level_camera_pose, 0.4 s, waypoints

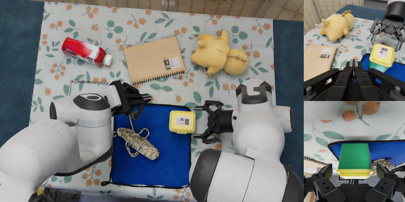R 150 1292 234, -80 59 8, -10 0 -100, 85. L -20 1203 298, 76 58 28, 34 0 -94, 1. Camera 1356, 0 97 23, 100 0 0
R538823309420559508490500400085 L495801325576558528534500406001

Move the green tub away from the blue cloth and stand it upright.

R534831309422562506492500400085 L495801325576558528534500406000
